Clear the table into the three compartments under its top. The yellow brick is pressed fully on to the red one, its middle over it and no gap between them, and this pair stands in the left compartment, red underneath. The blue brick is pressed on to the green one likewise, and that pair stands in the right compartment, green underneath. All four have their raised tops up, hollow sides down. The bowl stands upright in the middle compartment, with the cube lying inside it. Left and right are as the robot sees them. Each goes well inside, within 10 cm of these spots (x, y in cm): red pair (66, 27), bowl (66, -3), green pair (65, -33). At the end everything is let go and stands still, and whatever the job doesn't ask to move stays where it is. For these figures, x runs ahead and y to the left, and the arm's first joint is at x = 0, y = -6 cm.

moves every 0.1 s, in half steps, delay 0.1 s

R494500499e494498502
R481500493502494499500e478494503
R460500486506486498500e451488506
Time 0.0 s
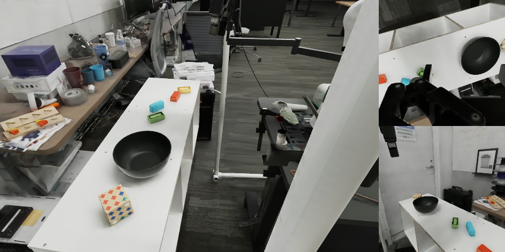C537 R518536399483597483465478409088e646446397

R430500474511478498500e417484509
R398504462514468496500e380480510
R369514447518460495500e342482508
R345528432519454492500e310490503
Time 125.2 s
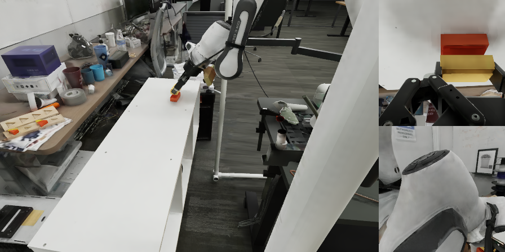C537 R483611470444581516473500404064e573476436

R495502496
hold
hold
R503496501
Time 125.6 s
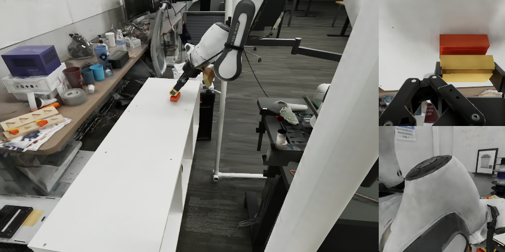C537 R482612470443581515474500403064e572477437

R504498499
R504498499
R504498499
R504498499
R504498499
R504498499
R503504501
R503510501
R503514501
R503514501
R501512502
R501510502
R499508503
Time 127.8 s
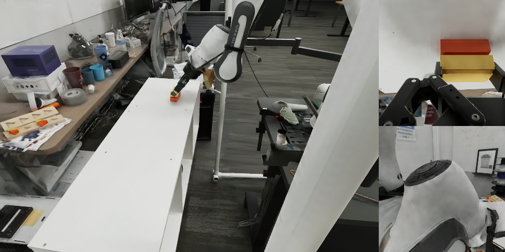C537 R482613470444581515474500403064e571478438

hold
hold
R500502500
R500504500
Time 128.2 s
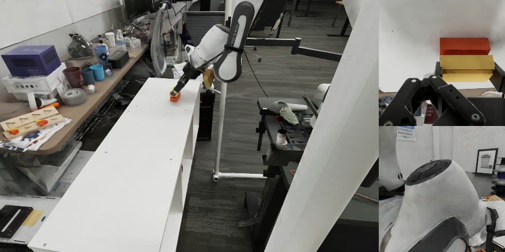C537 R482613470443581515474500403064e571478437

hold
hold
hold
hold
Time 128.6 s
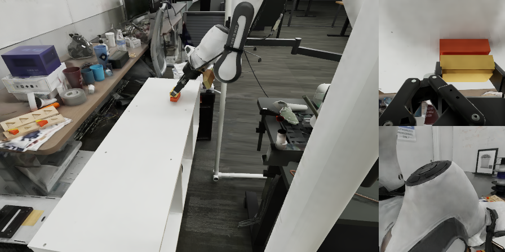C537 R482614470444581515474500403064e571478437

R499502503
hold
R501504502
R500504500
R500508500
R500510500
R500516500
R502520499
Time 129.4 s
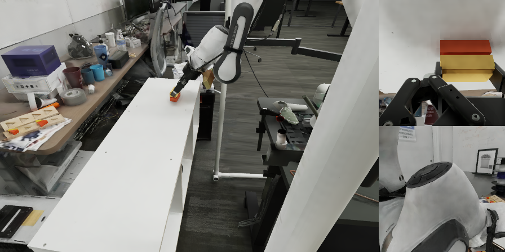C537 R482614470443581515474500403064e571479437

R502524499
R503528498
R503528498
R505528497e496516512
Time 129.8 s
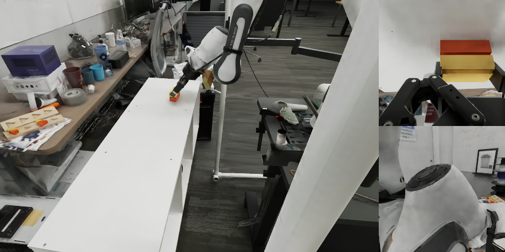C537 R481614470442580516474500403064e570479437

R505528497e496514512
R507528496
R508528494
R508528494495498496490
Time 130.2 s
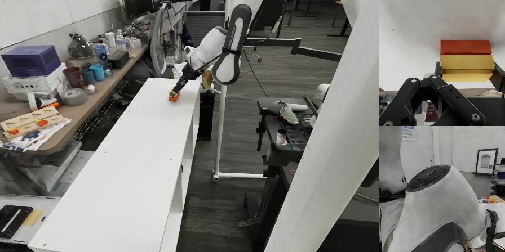C537 R481614471442580517474501403064e570480438

R508526494
R508520494
R508520494
R508520494
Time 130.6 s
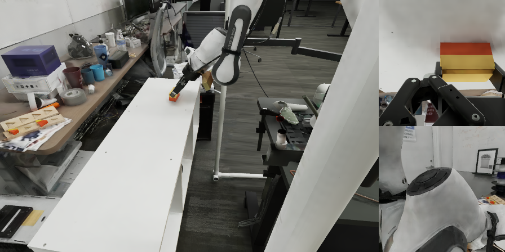C537 R481615471442580516474501403064e570480438

R508520494
R508520494
R508520494
R508520494
R508520494
R508520494
R508520494
R507508496
R505496497498500497490
R503482498
R502466499500500500490
R500462500
R500458500
R500458500
R502460499
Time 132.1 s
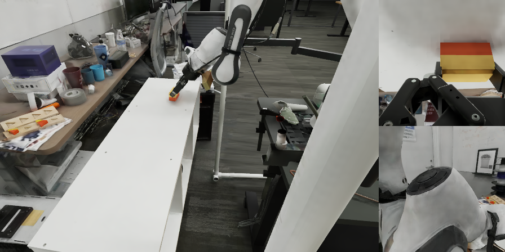C537 R480614471442580516474501403064e570480439

R503464498
R505466497
R505468497
R505468497
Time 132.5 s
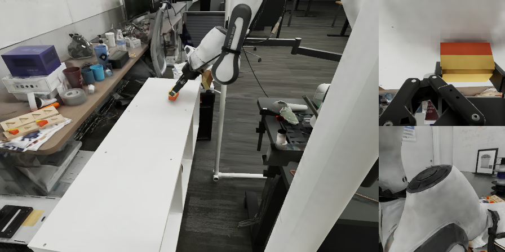C537 R480614471441579516474501403064e571480438

R508470497
R509476496
R509486496
R508496494
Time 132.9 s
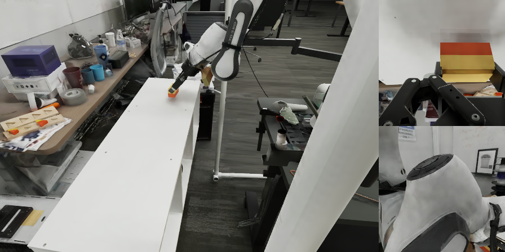C537 R480610471442580517474501404064e572477438

R504504495
R501506497
R496506501
R494504502
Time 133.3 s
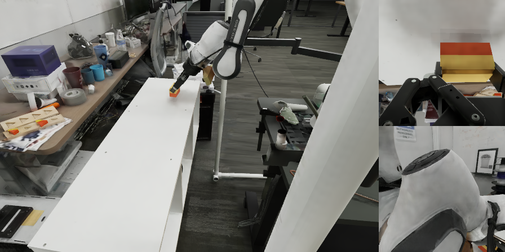C537 R481609470442580516474501403064e573475437

R494504502
R493504504
R493504504
R493504504
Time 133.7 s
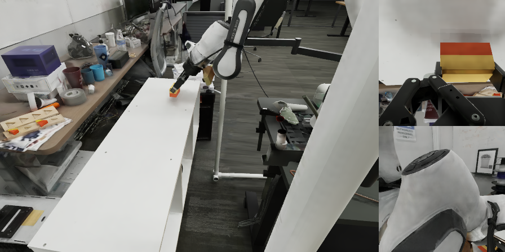C537 R481609470442580516474501403064e573476437

R493504504
R509498477498498497490
R526490452497496492490
R527490451497496492490
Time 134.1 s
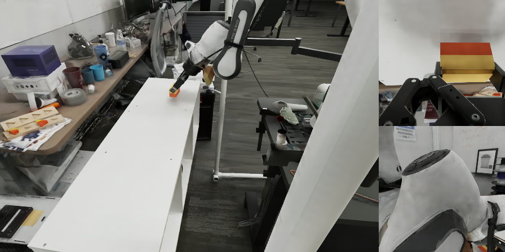C537 R481609470442580515474500403064e574475437

R542486434496496491490
R551482421497496488490
R560480410497496488490
R566480404496496486490
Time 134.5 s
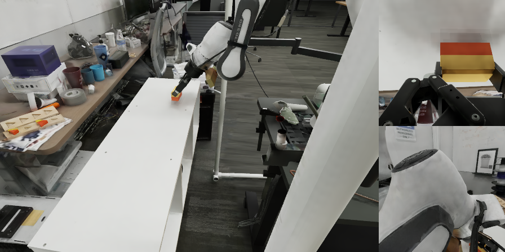C537 R484610462444582512477499403064e574473435

R569480404498498487490
R572480409498500487490
R573480411500500486490
R573480414500500486490
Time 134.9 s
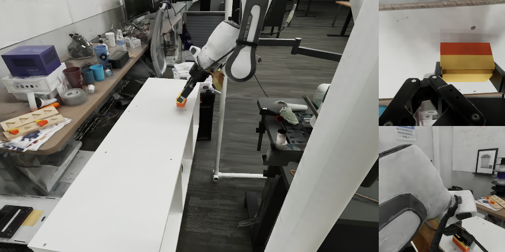C537 R491610447448585507481497402064e575468429

R573480418500500486490
R573484418500500486490
R571486419501500487490
R569488423501500487490
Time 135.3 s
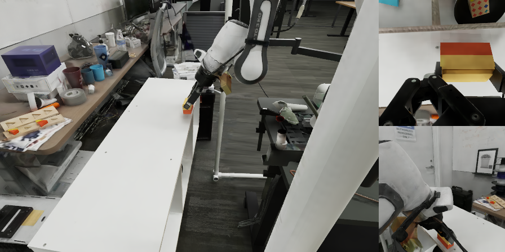C537 R498610434452588504483496402064e576464421

R564494422501500487490
R561500422500500488490
R553504431501502490490
R546514431501504490490
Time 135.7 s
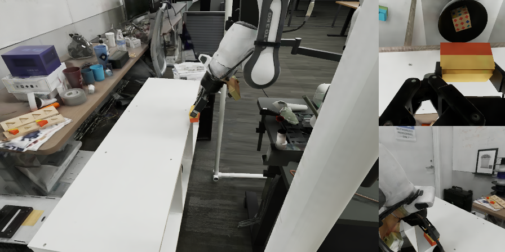C537 R504611421456590502485495401064e577461414

R539522429499506491490
R532524436500506493490
R525538436498506494490
R518550436499508496490
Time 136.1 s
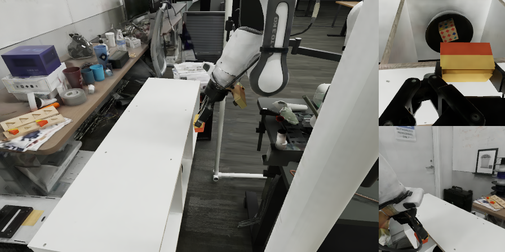C537 R508614409460592500484494401064e574462408

R511556440499508496490
R499564441499508498490
R489570440500508500490
R484572443498510501490
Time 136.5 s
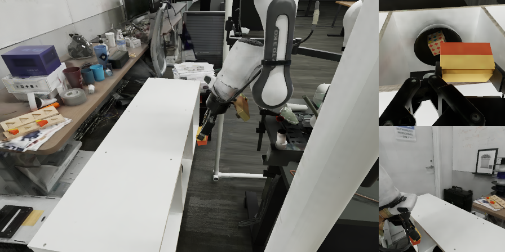C537 R510621399464593499482492402064e569466402

R483576442498510501490
R483578442498510501490
R484578443501510502490
R484578443501512502490
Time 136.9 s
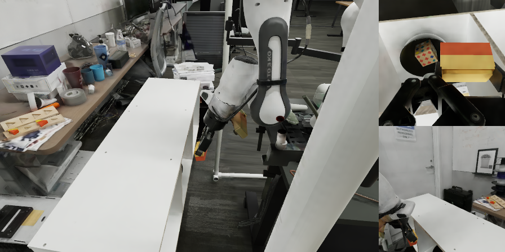C537 R508631389465594497479489403064e561475397

R483578442501512502490
R481576443501510502490
R481576443499510503490
R480578444501510504490
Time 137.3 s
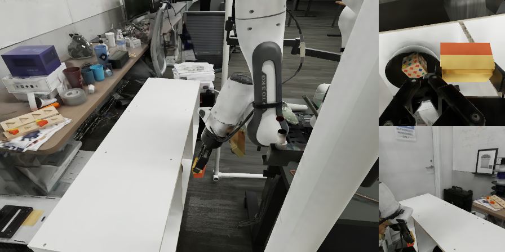C537 R507642378467594496475487404064e555485390

R481576446501510504490e473582434
R483578444502510503490
R483578444502510503490
R481576450502510503490
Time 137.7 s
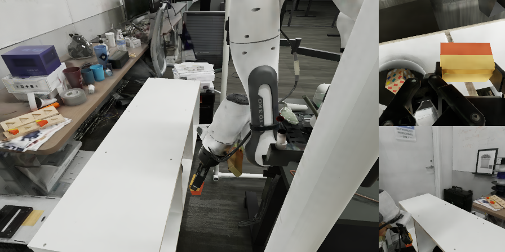C537 R505652368467594494472484405064e551495384

R480578451502510503490
R481578453502510503490
R482568462504510502490
R481568457504508502490
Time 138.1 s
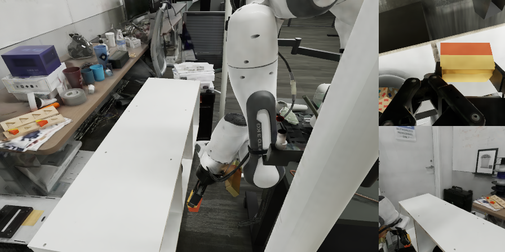C537 R503662358467594493469482407064e549506376

R479568454504506502490
R473570448503502505490
R468572447504500507490
R460570447507496510490e526586423
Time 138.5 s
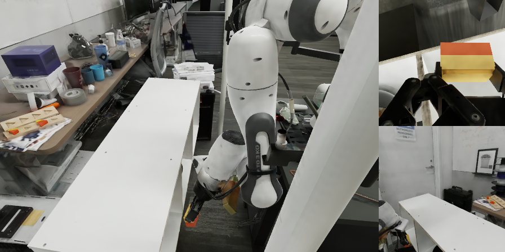C537 R500671349466594492468480407064e550515370

R455570450509492513490e534590420
R441562455512486518490
R431556454514478522490
R419548465518472524490
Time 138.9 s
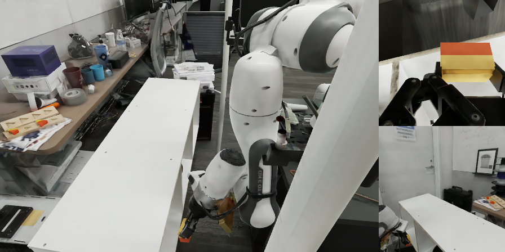C537 R494679341461592492474480406064e553526362

R410544473521468525490
R409534486523468523490
R414528492522466522490
R424522497520470520490
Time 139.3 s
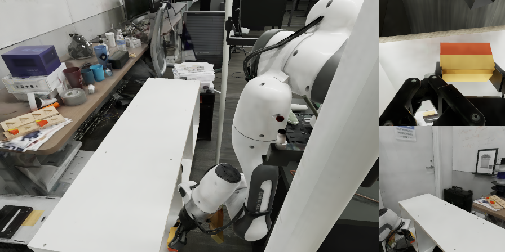C537 R483684336453588493487485402064e557537355

R435516502520472516490
R441514505519476514490
R446512502516476513490
R461508499514482510490
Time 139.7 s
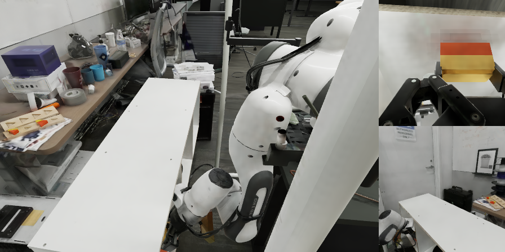C537 R475686337448585493498491400064e559544355

R468510499511484509490e519538492
R471510500513486508490
R473512499511486509490
R473512499510488508490
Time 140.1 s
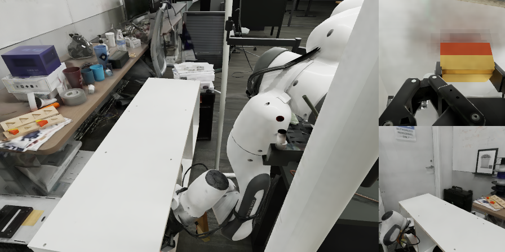C537 R470687337445583493505495400064e560548355

R478510495507492507490
R481510496506494506490
R483510497506494506490
R485512495506494506490
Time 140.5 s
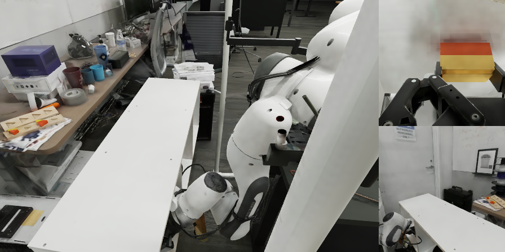C537 R468689338444583493508497400064e561552355

R486512497506496506490
R486508497503496505490
R489506498
R494506499
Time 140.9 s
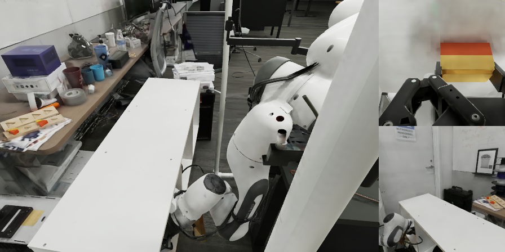C537 R467690337443582493510498401064e562554355

R496506501
R497506502
R497506502
R498506501
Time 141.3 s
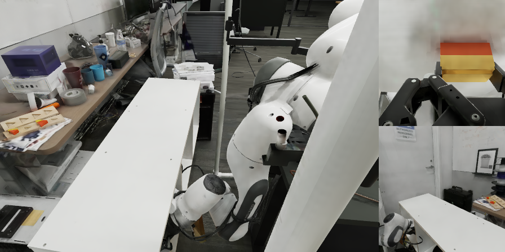C537 R467690337442581493510498401064e562555356

R499506503
R501506502
R504506502
R504506502
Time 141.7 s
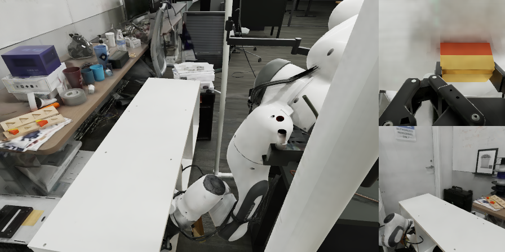C537 R466690337442581493511499401064e563556356

R504504502
R504504502
R504504502502502499524
R504504502502502499524
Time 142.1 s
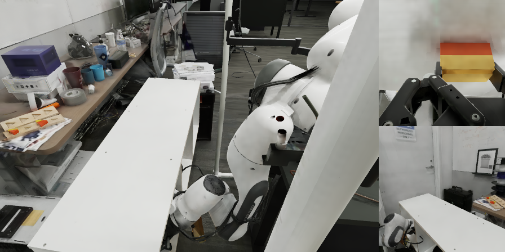C537 R466690337442581493512499401064e563556356

R504504502502502499524
R500498500500502500518
R502476499499500503508
R506458498
